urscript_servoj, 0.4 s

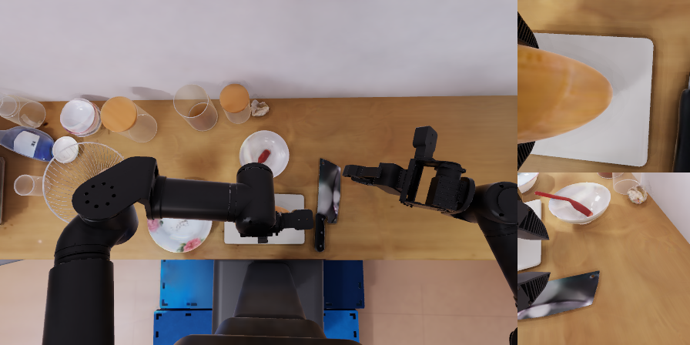R joints -10 -59 19 -101 -141 53 -44, 375 -217 150, 18 57 -80, -25 -76 -60, 35. L joints -71 17 -103 -104 93 77 30, 251 21 44, 0 0 -100, -100 -6 0, 83. Camera 295 7 917, 11 3 -99, 2 -100 -3
servoj([-0.1773, -1.0345, 0.3386, -1.7644, -2.4611, 0.9229, -0.7609]) # right
rq_move(161) # right
servoj([-1.2352, 0.2935, -1.7973, -1.8228, 1.6219, 1.3458, 0.5319]) # left
rq_move(32) # left

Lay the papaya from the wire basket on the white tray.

rq_move(157) # right
servoj([-1.2757, 0.2705, -1.8805, -1.8107, 1.6149, 1.2676, 0.4985]) # left
rq_move(77) # left
